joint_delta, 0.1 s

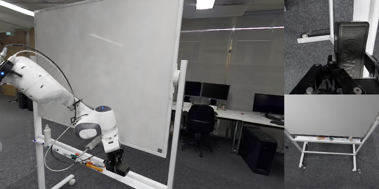R joints -54 -1 9 -139 14 151 39, 393 -381 174, 24 -11 -96, 96 -9 25, 52. Camera -186 -717 680, 92 36 -17, 37 -93 7

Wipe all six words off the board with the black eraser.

R559620513551487553561460
